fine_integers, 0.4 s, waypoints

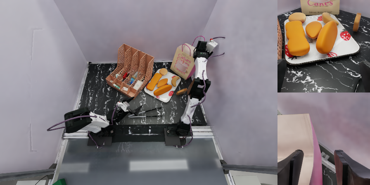R 555 -535 260, 53 -73 -43, -81 -58 -2, 36. L 174 30 191, 65 -72 24, -74 -67 -1, 88. Camera -196 10 951, 51 0 -86, 0 -100 -1
55469,-53504,25951,20610,-10681,13082,3577,17384,2984,19119,14792,-6614,18982,8778

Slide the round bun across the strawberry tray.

52237,-51288,32114,20528,-10753,13166,3594,17367,3080,19173,14850,-6540,18985,8856
